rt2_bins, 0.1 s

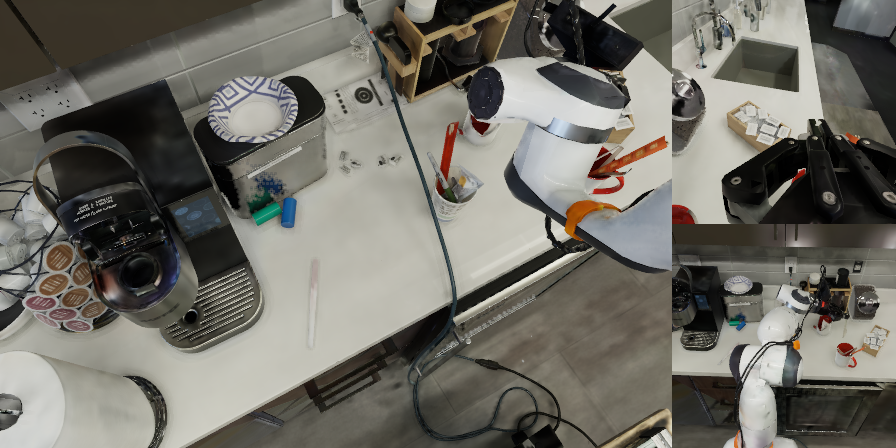R 631 -328 300, 2 -92 -38, -98 -9 16, 5. Camera 334 342 902, 39 -19 -90, -43 -90 0

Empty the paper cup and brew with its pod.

0 127 124 127 129 127 127 255
